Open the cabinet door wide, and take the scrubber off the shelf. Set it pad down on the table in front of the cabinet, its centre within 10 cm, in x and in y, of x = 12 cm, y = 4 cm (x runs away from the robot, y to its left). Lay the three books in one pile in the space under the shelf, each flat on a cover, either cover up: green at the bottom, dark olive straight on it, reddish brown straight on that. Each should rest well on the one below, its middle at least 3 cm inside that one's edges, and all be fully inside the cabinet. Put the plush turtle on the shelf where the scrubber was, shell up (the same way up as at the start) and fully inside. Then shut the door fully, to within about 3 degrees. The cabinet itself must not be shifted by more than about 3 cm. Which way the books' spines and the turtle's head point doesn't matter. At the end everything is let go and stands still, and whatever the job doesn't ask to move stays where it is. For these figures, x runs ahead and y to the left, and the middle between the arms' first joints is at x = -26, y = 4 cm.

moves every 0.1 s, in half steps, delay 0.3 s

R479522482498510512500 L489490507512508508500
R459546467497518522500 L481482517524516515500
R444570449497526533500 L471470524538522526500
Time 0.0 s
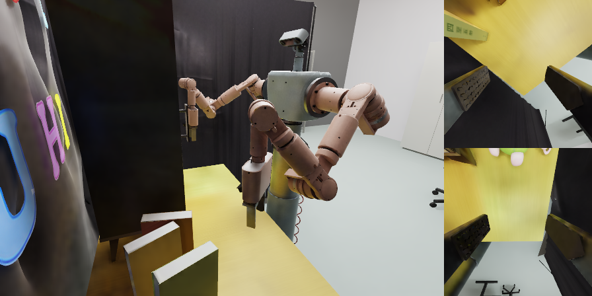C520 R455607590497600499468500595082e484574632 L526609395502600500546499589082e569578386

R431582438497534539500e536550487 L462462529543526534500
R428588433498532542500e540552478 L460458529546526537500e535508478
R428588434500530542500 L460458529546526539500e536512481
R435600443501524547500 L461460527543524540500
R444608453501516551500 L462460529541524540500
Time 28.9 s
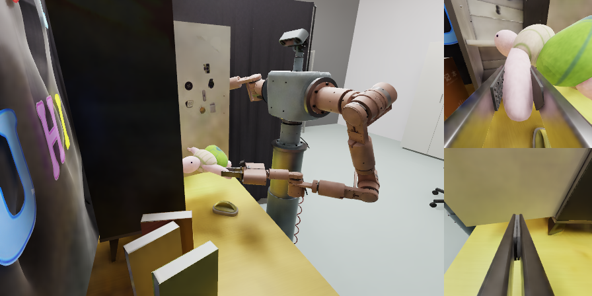C520 R459620576531534411406500467000e485545662 L500609481400497508508501600030e644616443

L429396484503488516490
L432402483501490515490
L444418485502492511490e426498519
L458436487501494509490e436500501
L478464497502498505490
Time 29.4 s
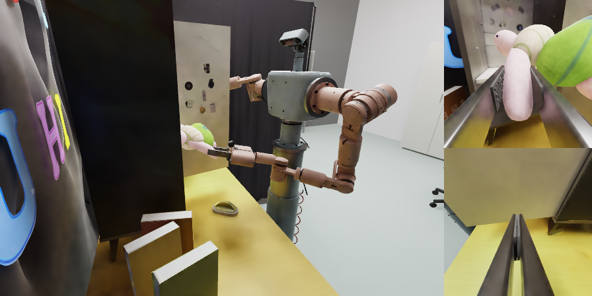C520 R459620576531534411406500467000e485545662 L484583479402482497496501600030e630616458

L494486500
hold
hold
hold
L470500494500500494490
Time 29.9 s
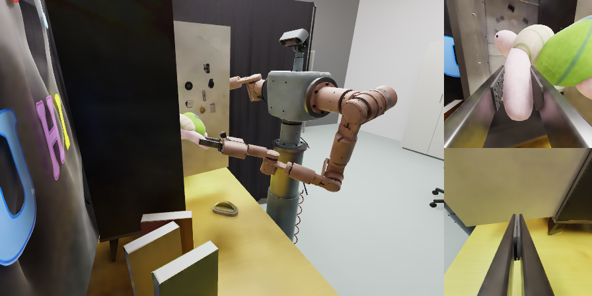C520 R459620576531534411406500467000e485545662 L477572477403477493493501600030e619616461

L444502489501498485490
L414498479508494477490
L395498478509496474490e353488449
L384490481509496474490e330472434
L383488478505496472490
L384486481504494470490
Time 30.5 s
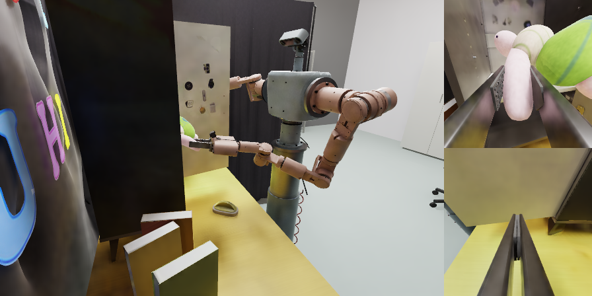C520 R459620576531534411406500467000e485545662 L463574473401491490490501599030e605612463

L386492481507492468490e331402437
L410502490505490468490e353394442
L436516497503488467490
L462524499500492481490
L479528499500496494490e472470477
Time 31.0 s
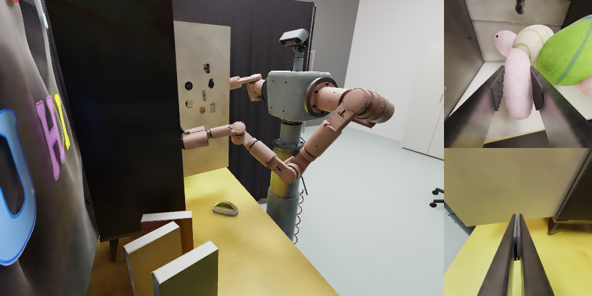C520 R459620576531534411406500467000e485545662 L435577468404522484483498599030e566598450

L492524499501498498527e486486474
L496506494498500499527
L499498497500500500517
hold
hold
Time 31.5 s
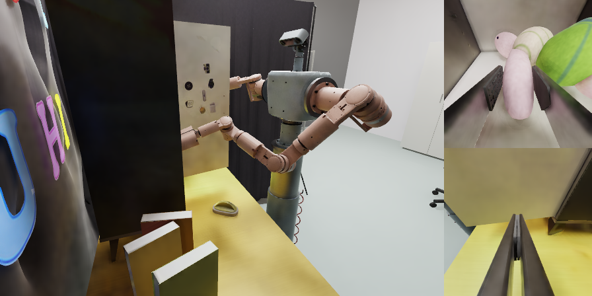C520 R459620576531534411406500467000e485545662 L428583468408534480478499598039e552585443

hold
L532488507
L561478513
L595474520496502499500
L617472522492504499500
L610506513470514496500
L593540501448524490500
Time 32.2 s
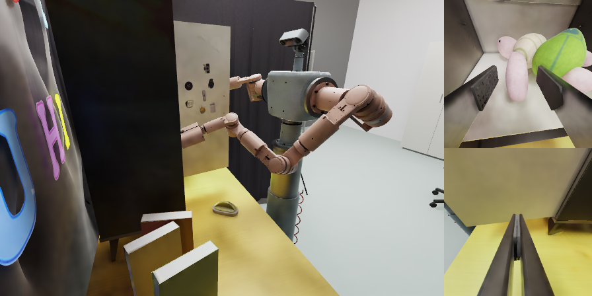C520 R459620576531534411406500467000e485545662 L433579470408533480478498598056e553587444

L572564483440526490500
L558572474439524492500e594572484
L551582463439520487500e593564482
L549584458439516485500
L546586448438514485500
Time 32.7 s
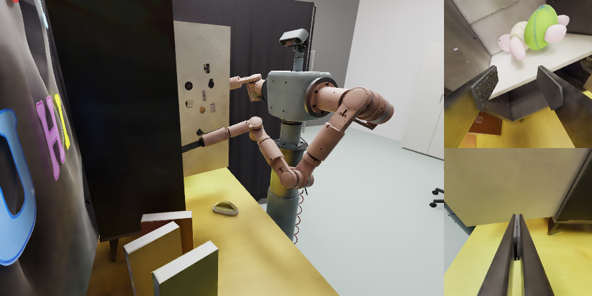C520 R459620576531534411406500467000e485545662 L458582472406531483494533594056e565599438

L544586439436514484500e573532454
L542588428437512480500e566524451
L542592417436508478500
L539590412436508476500
L537590411437508474500e553508453
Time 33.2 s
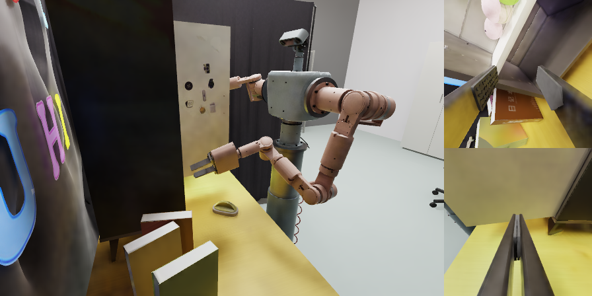C520 R459620576531534411406500467000e485545662 L471605458408533479517583553056e586611428

L538588409438510472500e556508462
L540586408441510469500
L542572404441510469500
L542560398439512468500e542494451
L541542396442514467500e549494456
